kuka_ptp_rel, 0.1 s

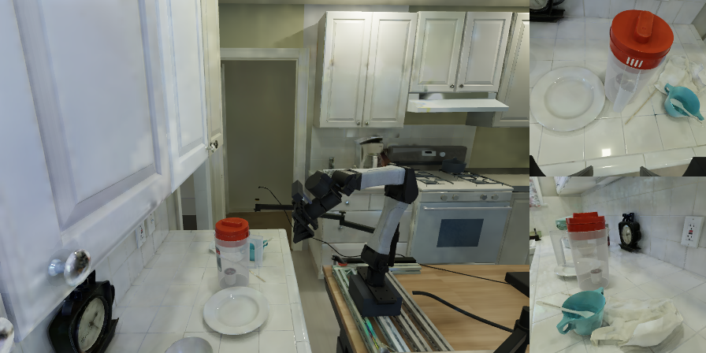R joints 18 71 71 -47 26 13, 309 35 443, 73 -22 -65, -16 -97 16, 52. Camera 464 861 871, -6 -96 -26, -100 6 0

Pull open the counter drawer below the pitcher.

PTP_REL {A1 0.48, A2 -0.81, A3 -1.81, A4 0.52, A5 0.14, A6 0.12}
GRIP(51.4)
